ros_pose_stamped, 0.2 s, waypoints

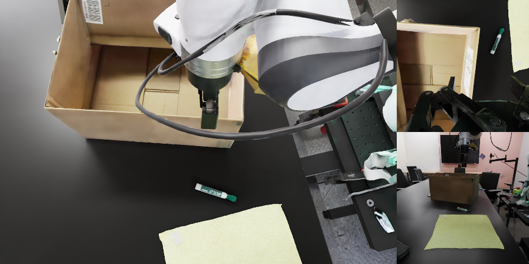R 578 -55 345, 1 2 -100, 18 98 2, 85. Camera 640 160 876, -6 -29 -96, -98 20 0
pose: {position: {x: 0.5782, y: -0.0546, z: 0.3451}, orientation: {x: 0.091, y: 0.996, z: 0.010, w: 0.006}}
gripper: {position: 0.0854}

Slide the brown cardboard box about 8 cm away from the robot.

pose: {position: {x: 0.5760, y: -0.0590, z: 0.3461}, orientation: {x: 0.091, y: 0.996, z: -0.002, w: -0.003}}
gripper: {position: 0.0851}
